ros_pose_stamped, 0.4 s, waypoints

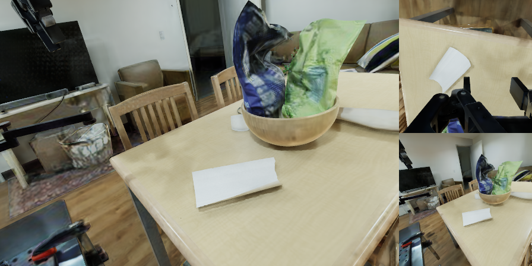R 312 124 401, 17 -17 -97, -5 98 -18, 54. Camera 238 -376 385, 51 75 -43, 76 -62 -17
pose: {position: {x: 0.3119, y: 0.1243, z: 0.4013}, orientation: {x: -0.035, y: 0.992, z: -0.090, w: 0.084}}
gripper: {position: 0.0538}

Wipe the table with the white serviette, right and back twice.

pose: {position: {x: 0.4102, y: 0.0820, z: 0.2721}, orientation: {x: 0.130, y: 0.989, z: -0.046, w: 0.045}}
gripper: {position: 0.0536}
